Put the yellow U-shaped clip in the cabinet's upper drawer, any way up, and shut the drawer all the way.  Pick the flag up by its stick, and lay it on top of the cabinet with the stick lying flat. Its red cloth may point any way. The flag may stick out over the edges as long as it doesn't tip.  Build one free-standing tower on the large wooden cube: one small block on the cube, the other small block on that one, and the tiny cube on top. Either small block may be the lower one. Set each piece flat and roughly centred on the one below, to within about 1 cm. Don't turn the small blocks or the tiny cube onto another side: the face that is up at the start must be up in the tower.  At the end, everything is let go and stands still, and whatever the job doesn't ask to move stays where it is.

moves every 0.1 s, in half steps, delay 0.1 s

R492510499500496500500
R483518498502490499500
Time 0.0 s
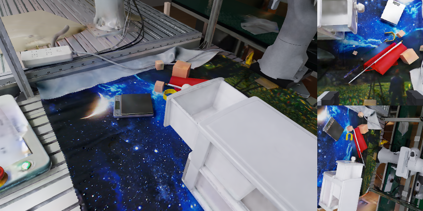C542 R564531384500600499446501584078e661446447

R459546497503472497500
R438576497505454496500
R411608495509430492500
R396630492514412489500
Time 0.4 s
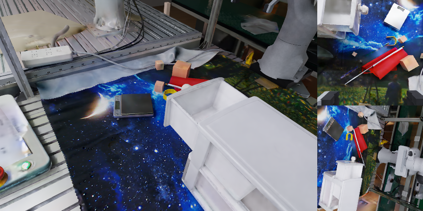C542 R560535383499600499435500576078e656444445

R390634489517400489500
R385632485520394489500
R386626484519392492500
R391622486521392494500
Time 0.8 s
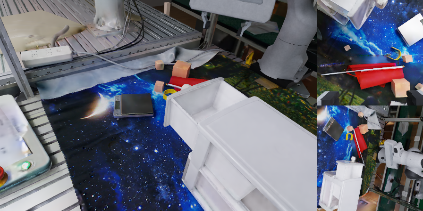C542 R545554383501600505404499529078e632440432

R395624488522392498500
R400628491521392501500
R411644498520392502500
R421660508518394503500
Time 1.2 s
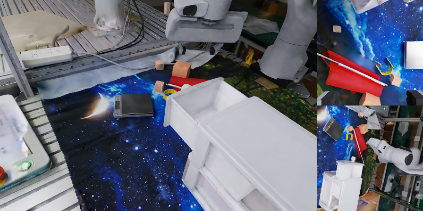C542 R531571381494599513403498474078e612444418

R437660515514416501500
R451654522511438501500
R462620520507462499500
R470588514506478501500
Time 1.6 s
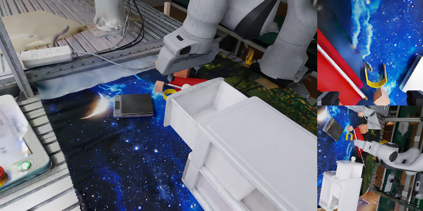C542 R526593383488598515418499442078e596452407

R476550509504488499500
R481524505503492500500
R485508504501492502500
R488504504501494502500
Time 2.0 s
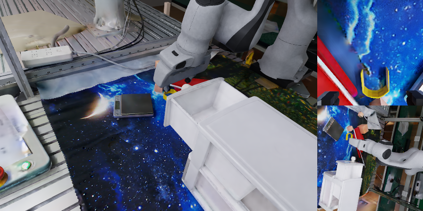C542 R524598384488598515420500440078e590457404

R492506506501494502500
R494506508503494500500
R495508507
R495508504
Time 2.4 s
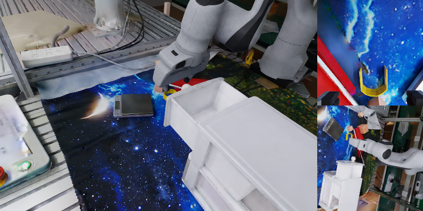C542 R523598384487598516421500438078e590457404

R497508503
R497506500
R497504500
hold
